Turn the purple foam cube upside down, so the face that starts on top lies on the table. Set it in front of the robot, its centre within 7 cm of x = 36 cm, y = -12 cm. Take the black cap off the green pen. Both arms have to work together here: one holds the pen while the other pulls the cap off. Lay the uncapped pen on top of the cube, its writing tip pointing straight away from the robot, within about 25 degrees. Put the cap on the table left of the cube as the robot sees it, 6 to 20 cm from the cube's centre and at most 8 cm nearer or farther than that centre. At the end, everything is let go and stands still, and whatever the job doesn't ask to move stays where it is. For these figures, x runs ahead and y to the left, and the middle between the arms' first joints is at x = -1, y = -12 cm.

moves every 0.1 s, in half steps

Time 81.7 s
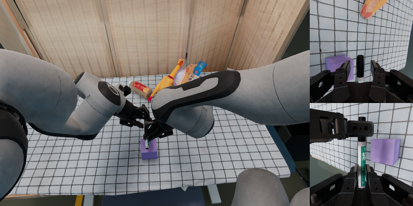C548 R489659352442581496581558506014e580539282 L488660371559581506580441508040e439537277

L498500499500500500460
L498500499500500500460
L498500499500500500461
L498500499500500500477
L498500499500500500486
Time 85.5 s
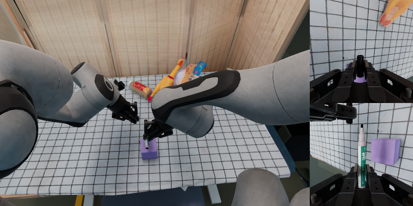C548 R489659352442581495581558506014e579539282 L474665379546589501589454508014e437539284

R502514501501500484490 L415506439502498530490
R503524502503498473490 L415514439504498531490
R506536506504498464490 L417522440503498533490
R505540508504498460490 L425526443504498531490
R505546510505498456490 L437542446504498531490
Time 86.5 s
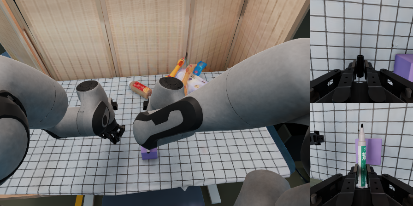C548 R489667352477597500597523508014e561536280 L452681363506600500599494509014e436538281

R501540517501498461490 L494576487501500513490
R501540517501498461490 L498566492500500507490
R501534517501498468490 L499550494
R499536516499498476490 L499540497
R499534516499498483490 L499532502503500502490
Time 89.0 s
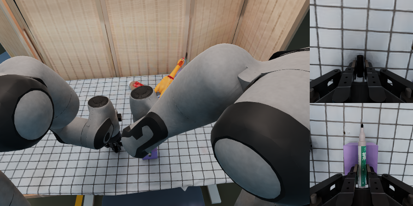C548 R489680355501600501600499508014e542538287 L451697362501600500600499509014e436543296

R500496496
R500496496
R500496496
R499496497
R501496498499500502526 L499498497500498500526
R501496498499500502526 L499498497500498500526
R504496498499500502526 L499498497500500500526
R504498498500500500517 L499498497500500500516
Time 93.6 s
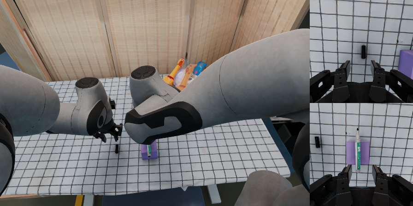C548 R492661354501600501600499508040e559535280 L448674361500600500600500509040e436536272

done
